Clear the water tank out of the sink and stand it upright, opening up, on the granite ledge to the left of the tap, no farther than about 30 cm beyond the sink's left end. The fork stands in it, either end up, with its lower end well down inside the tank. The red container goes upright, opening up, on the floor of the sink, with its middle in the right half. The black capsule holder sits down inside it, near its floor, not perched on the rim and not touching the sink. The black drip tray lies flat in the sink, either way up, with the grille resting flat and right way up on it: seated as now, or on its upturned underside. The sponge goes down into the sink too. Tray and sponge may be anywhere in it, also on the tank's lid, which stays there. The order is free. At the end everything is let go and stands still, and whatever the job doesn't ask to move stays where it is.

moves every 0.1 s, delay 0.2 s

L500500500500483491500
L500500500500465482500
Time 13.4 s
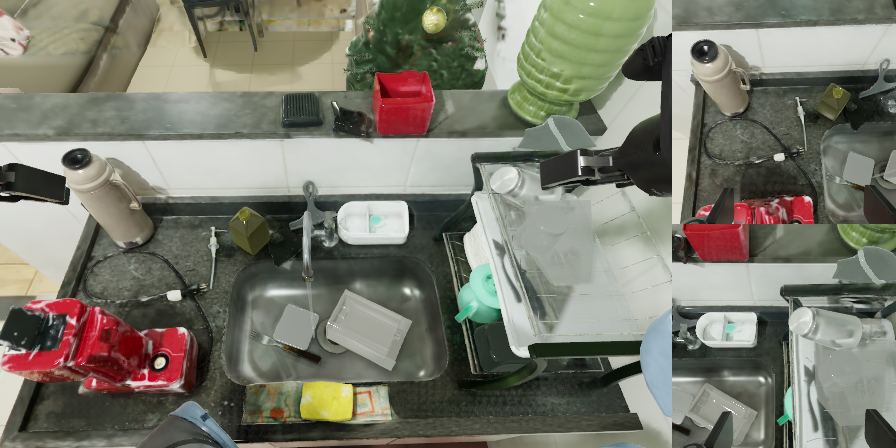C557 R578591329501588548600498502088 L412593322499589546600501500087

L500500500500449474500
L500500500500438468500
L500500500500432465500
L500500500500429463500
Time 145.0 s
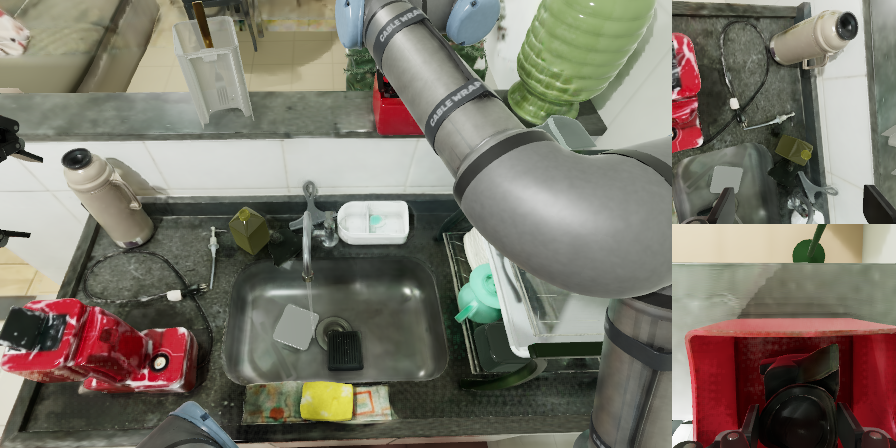C557 R541639422500600505600500504056 L412593322500589546509454589087

hold
R500500500500500500514
R500500500500500500509
R500500500500500500509
R500500500500500500509
R500500500500500500509
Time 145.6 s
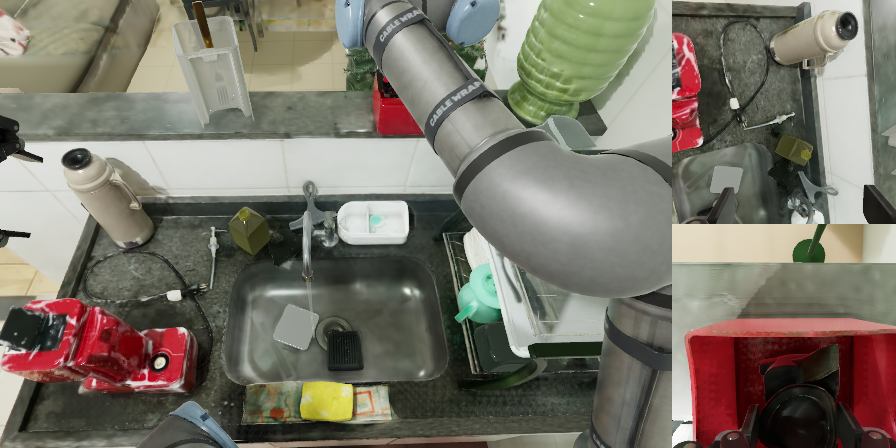C557 R541639422500600505600500504056 L412593322500589546509454589087

hold
hold
hold
hold
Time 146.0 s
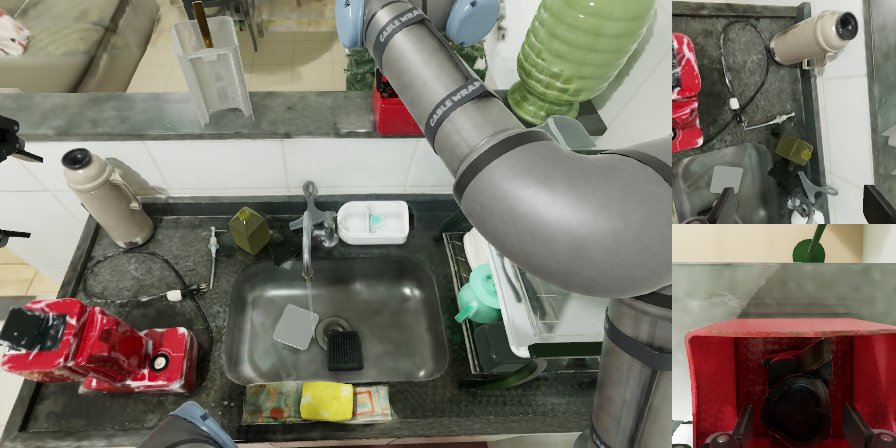C557 R541639422500600505600500504064 L412593322500589546509454589087

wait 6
R500494501
R500488502498500500500
R500482502
R500482502497500500500
R499481503497500500476
R498480503497500500476
R498478503496500500476
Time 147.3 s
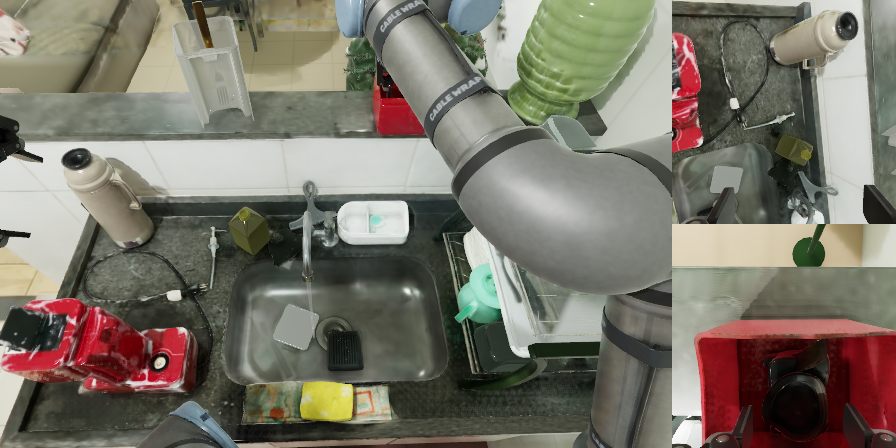C557 R541634423500600503600500504064 L412593322500589546509454589087

R498482503
R496486502498500500485
R494491501
R492494501
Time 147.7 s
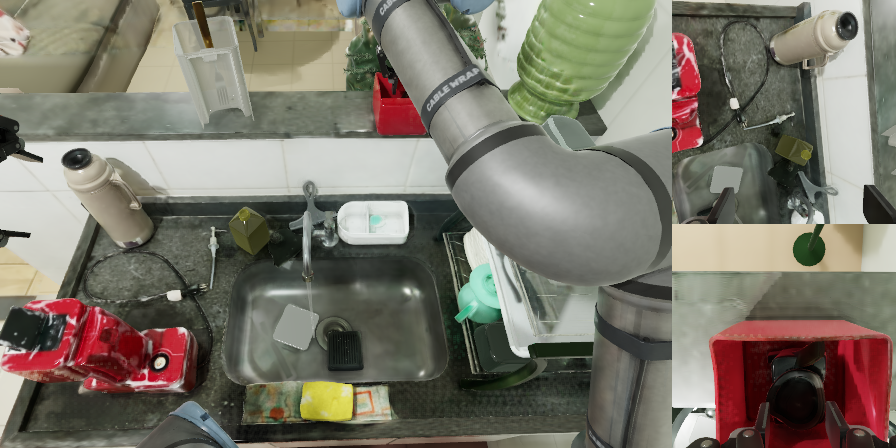C557 R540630424500600501600500504040 L412593322500589546509454589087

R490495501
R489496501
R490497501
R492498500
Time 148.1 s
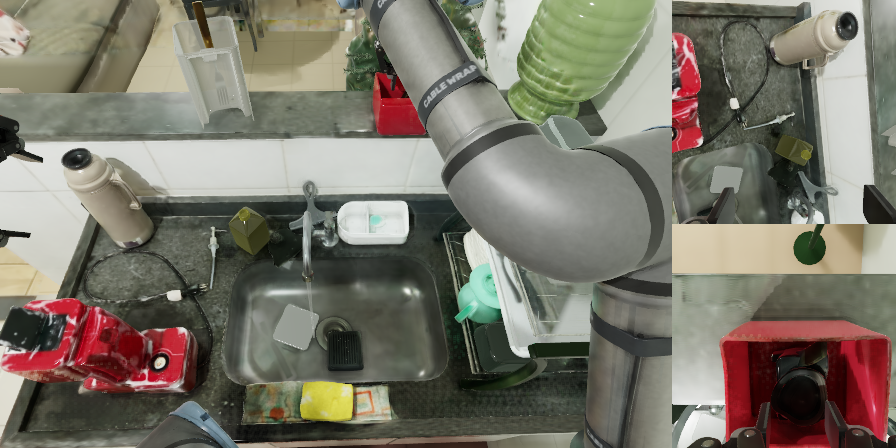C557 R539628424500600500600500504040 L412593322500589546509454589087

R492498500
R493498500
R493499500
R493499500
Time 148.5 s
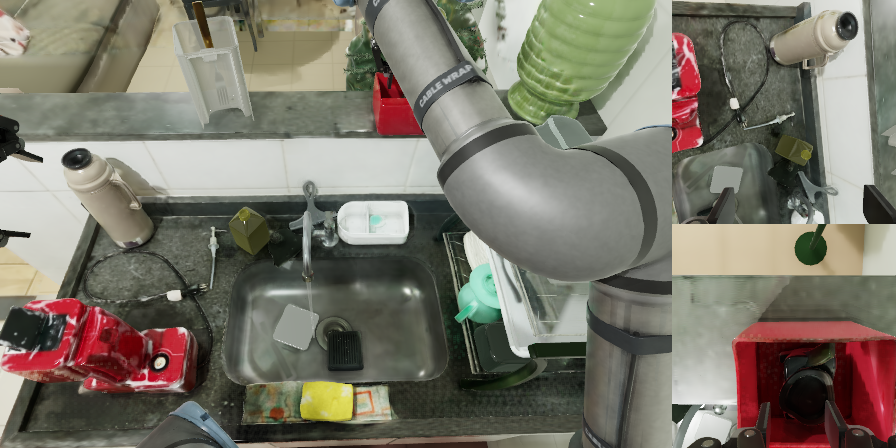C557 R537627424500600500600500504040 L412593322500589546509454589087

R493499500
R493499500
R494499500
R494499500
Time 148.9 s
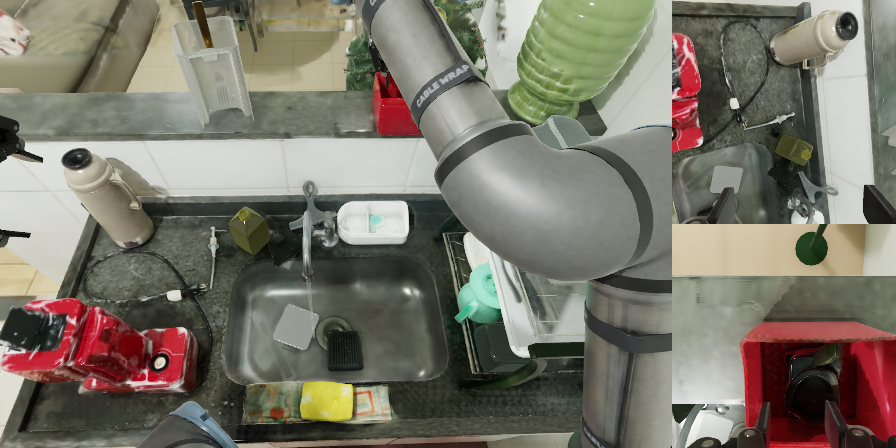C557 R536627424500600500600500504040 L412593322500589546509454589087

R494499500
R494499501
R494500501
R495500500
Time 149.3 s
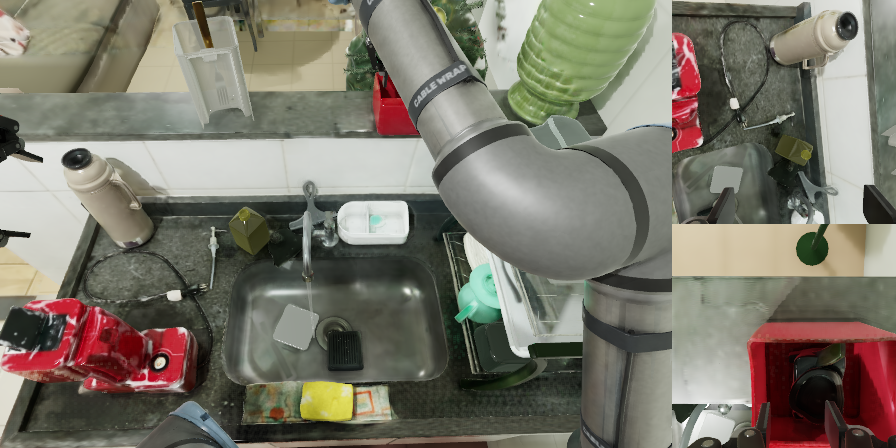C557 R535627424500600500600500504040 L412593322500589546509454589087

R495500500
R495499500
R495499500
R496500500
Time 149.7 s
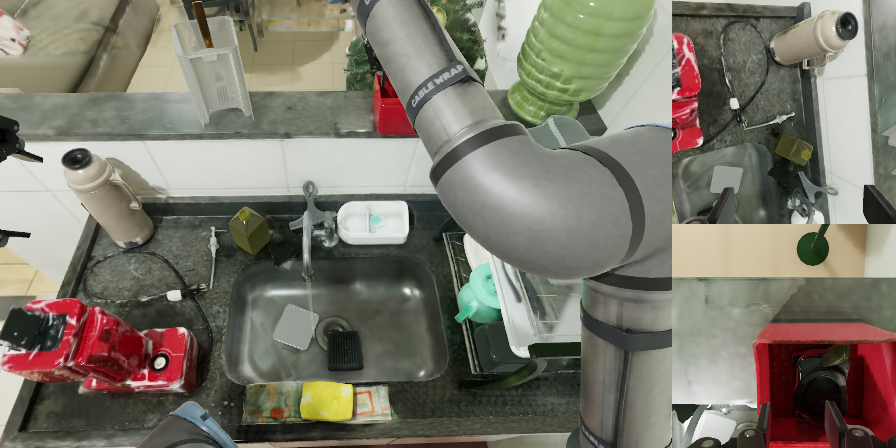C557 R534627424500600500600500504040 L412593322500589546509454589087

R496500500
R497500500
R498500500
hold
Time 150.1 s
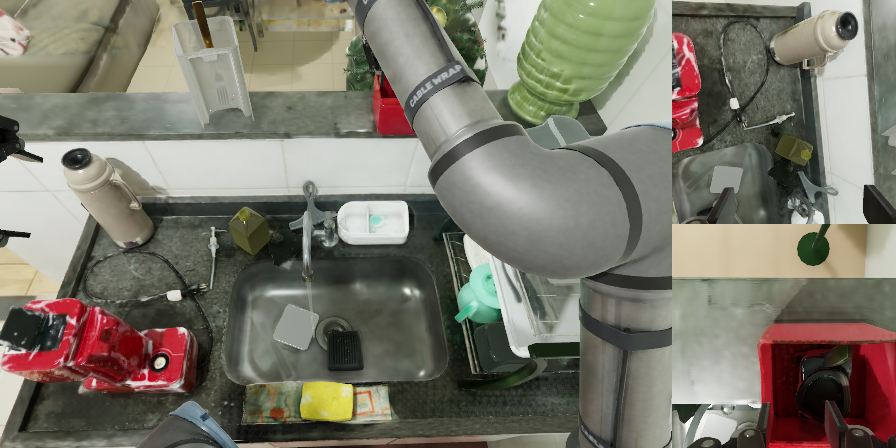C557 R533626424500600500600500504040 L412593322500589546509454589087

hold
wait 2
R495501500500500500494
R491501501500500500494
R487501501500500500494
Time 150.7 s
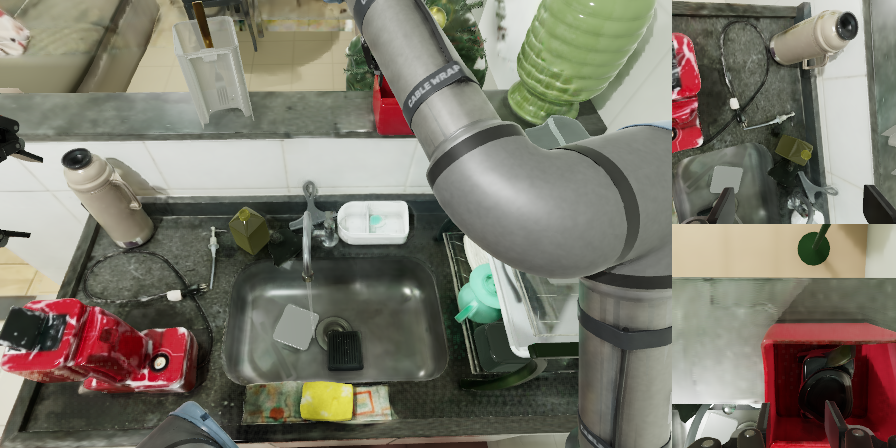C557 R533626424500600500600500504040 L412593322500589546509454589087

R485501502
R487501501
R489504501
R492507501
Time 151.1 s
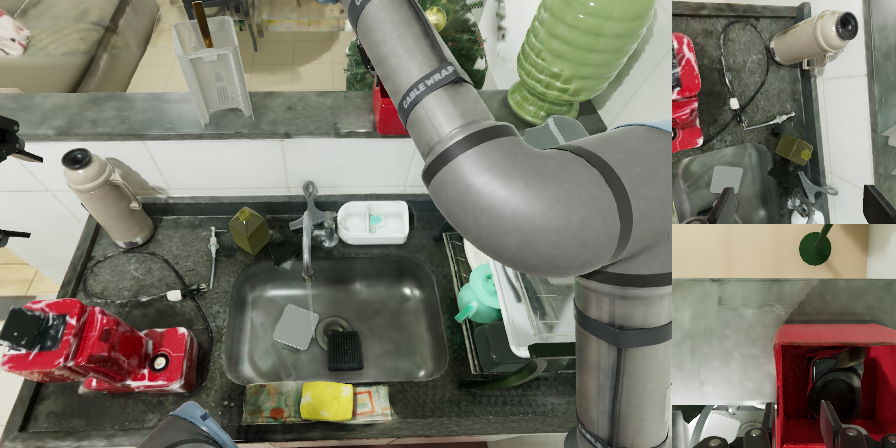C557 R530627425500600500600500504034 L412593322500589546509454589087

R494509501
R495509501
R497509500
R498509500
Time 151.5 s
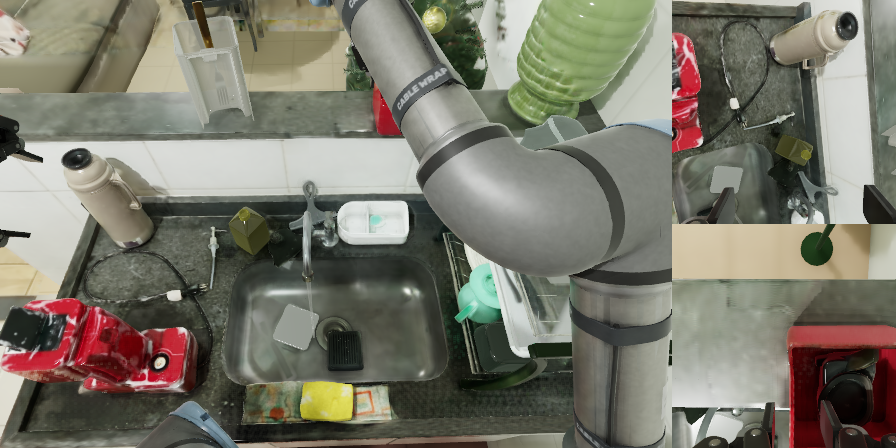C557 R528628425500600500600500504034 L412593322500589546509454589087

R499509500
R500508500
R500507500
R500506500
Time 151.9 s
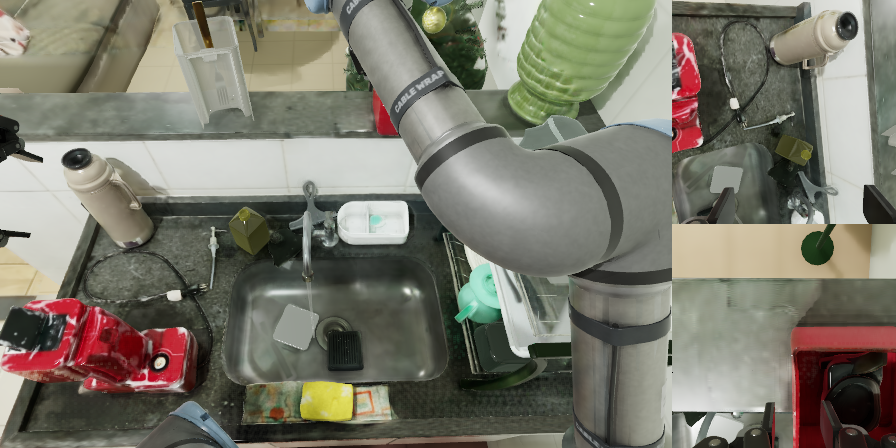C557 R527630425500600500600500504034 L412593322500589546509454589087

R500504500
R500504500
R500503500
R500503500
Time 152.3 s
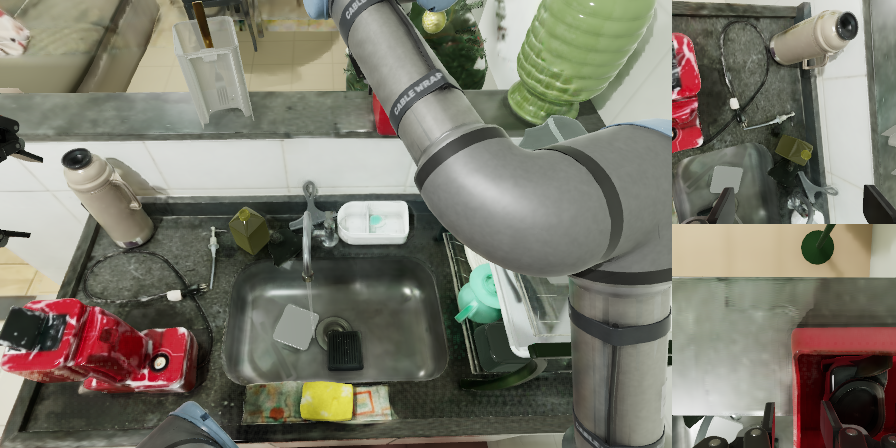C557 R527632425500600500600500504034 L412593322500589546509454589087

R500502500
R500502500
R500502500
R500502500
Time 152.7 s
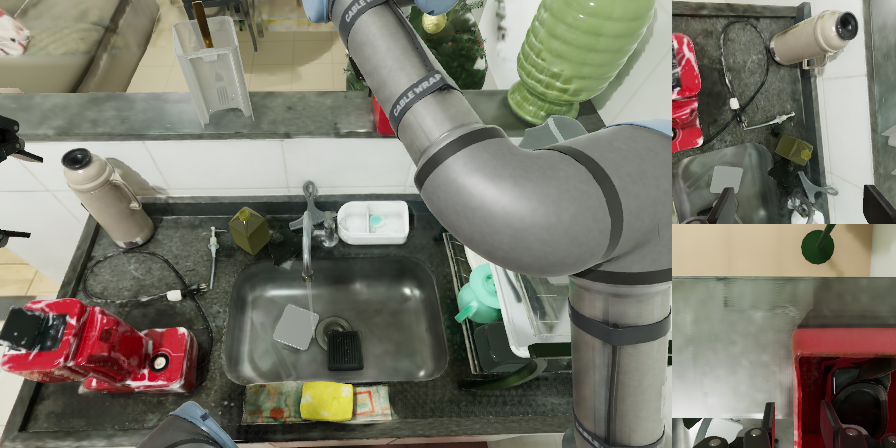C557 R527634425500600500600500504034 L412593322500589546509454589087

R501502499
R501502499
R501501499
R501501500
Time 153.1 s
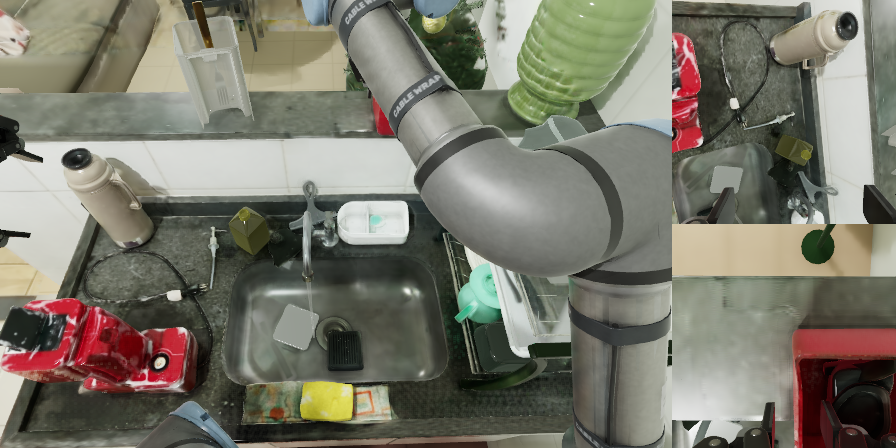C557 R527635425500600500600500504034 L412593322500589546509454589087

hold
hold
hold
hold
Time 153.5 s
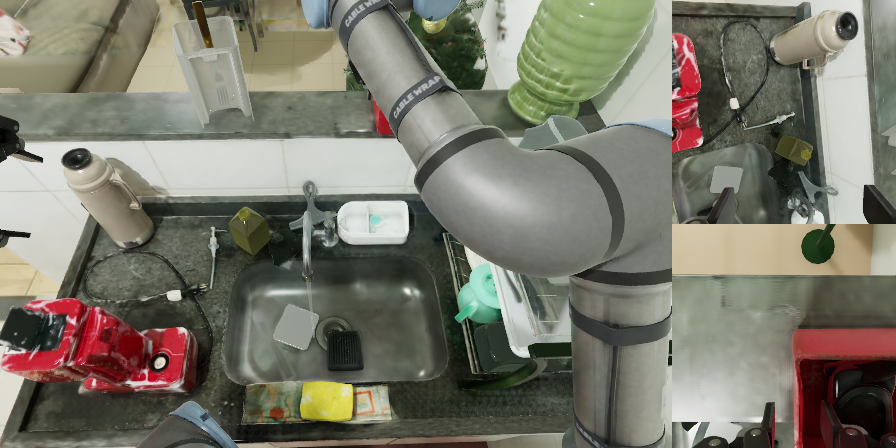C557 R527635425500600500600500504034 L412593322500589546509454589087

hold
R500498500
hold
hold
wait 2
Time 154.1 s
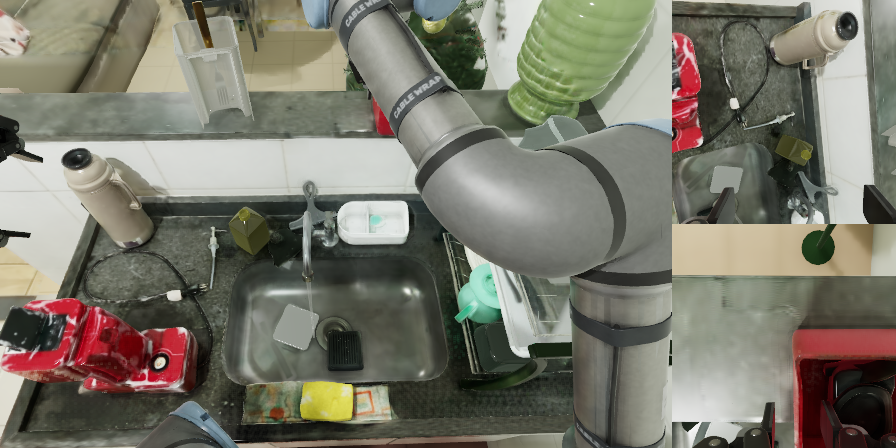C557 R527635425500600500600500504034 L412593322500589546509454589087

hold
R500500500499501500466
R500500500499501500466
R500500500499501500466
R500502500
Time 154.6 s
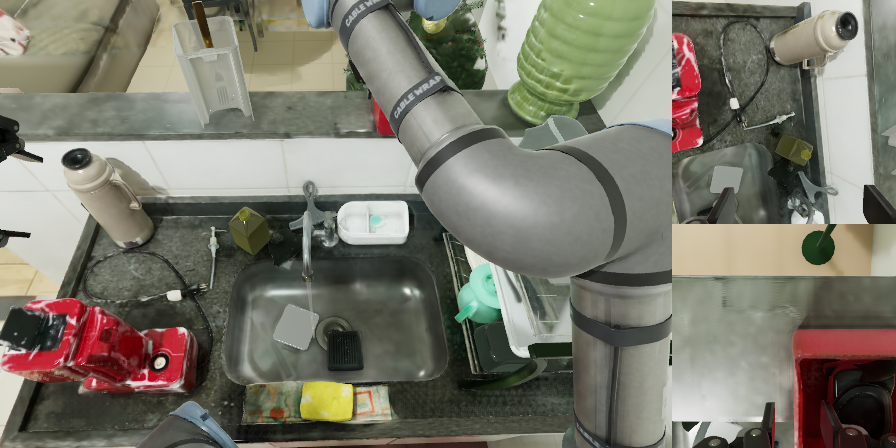C557 R527634425500600500600500504034 L412593322500589546509454589087

R500503500500500499475
R500503500500500500489
R500502500
R500502500
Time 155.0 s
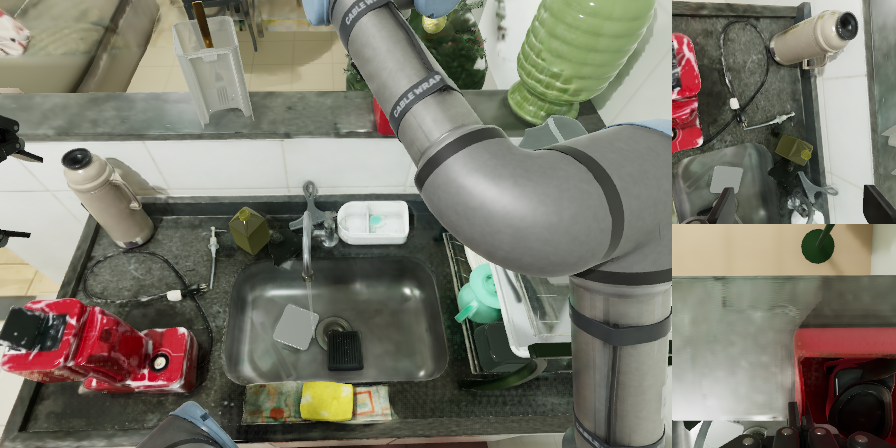C557 R527634425500600500600500503004 L412593322500589546509454589087

R500502499
R500502499
R500502499
R500502499
R500502499
R500502499
R500502499
R500500499
R500499499
R500497499
R500495499
R499489498
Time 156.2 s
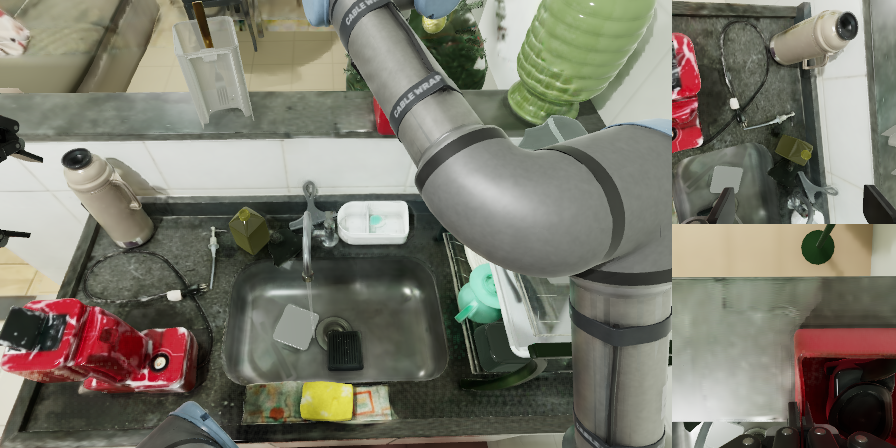C557 R527634425500600500600500503004 L412593322500589546509454589087

R499484497
R498483496
R497480495500499500497
R496478494
